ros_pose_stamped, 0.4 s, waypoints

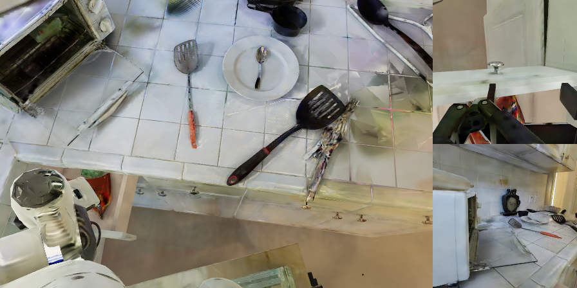R 292 302 -15, -4 37 -93, 33 88 34, 74. Camera 150 -62 755, 33 -8 -94, -23 -97 0
pose: {position: {x: 0.2925, y: 0.3020, z: -0.0146}, orientation: {x: -0.160, y: -0.969, z: -0.182, w: 0.049}}
gripper: {position: 0.0737}

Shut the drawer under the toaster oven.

pose: {position: {x: 0.2554, y: 0.3015, z: -0.0963}, orientation: {x: -0.175, y: -0.982, z: -0.069, w: -0.014}}
